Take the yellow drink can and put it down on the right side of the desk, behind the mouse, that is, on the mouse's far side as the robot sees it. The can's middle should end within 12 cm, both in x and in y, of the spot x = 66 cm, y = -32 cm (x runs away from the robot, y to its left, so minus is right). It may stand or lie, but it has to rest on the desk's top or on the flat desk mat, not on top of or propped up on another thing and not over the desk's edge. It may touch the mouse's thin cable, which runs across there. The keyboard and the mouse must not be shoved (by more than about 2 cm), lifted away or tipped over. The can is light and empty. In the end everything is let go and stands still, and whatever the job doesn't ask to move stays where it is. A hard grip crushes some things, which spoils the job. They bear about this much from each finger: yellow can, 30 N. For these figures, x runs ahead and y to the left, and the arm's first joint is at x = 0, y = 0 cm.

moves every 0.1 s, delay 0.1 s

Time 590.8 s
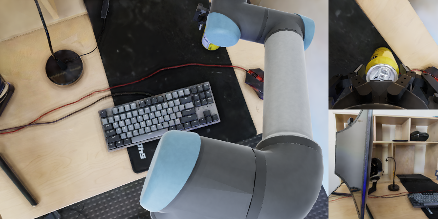C580 R542723350499600495594500466084

R500485501
R501469502
R501456502
R501447503
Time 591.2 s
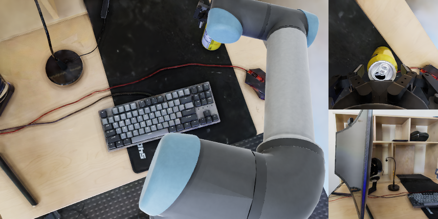C580 R542717350498600494594500466085

R501446503
R501452503
R500457503
R500474502
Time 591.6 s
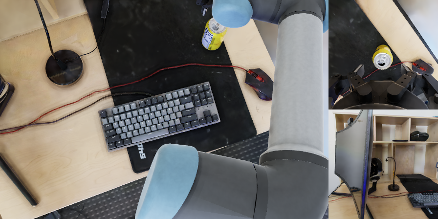C580 R543701351498600494594500466085

R500486501
R500495500
R500495500
R500495500
R499495500
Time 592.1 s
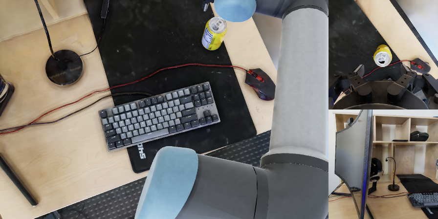C580 R543697351498600495594500466085

R499497500
hold
hold
hold
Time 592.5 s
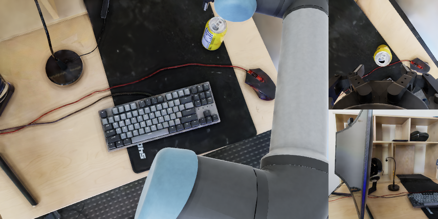C580 R543696351499600495594500466085

hold
hold
hold
hold
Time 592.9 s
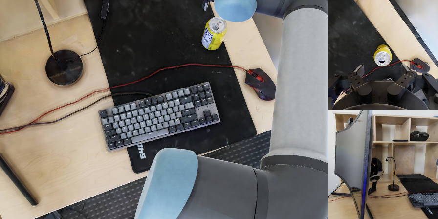C580 R543696351499600495594500466085

hold
hold
hold
hold
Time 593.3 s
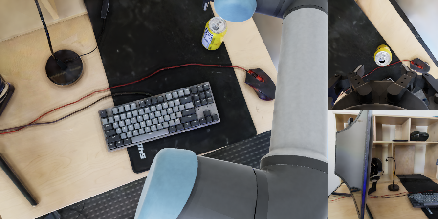C580 R543696351499600495594500466085

hold
hold
hold
hold
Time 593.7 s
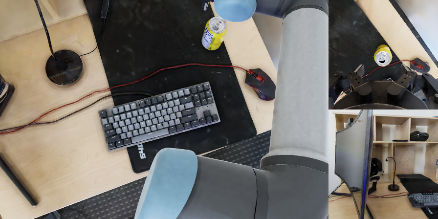C580 R543696351499600495594500466085

done
